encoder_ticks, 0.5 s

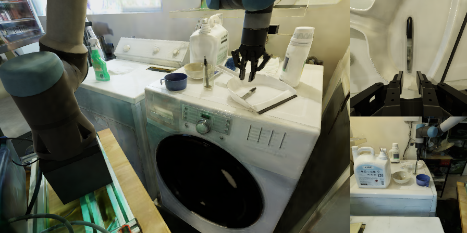R joints -201 -66 101 -124 -90 -38, 599 -92 100, -1 0 -100, 28 -96 0, 24. Camera 77 -495 337, 40 74 -54, 86 -51 -5
-244,1295,3198,632,1024,1618,24

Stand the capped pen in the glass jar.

-245,1299,3209,609,1022,1613,24
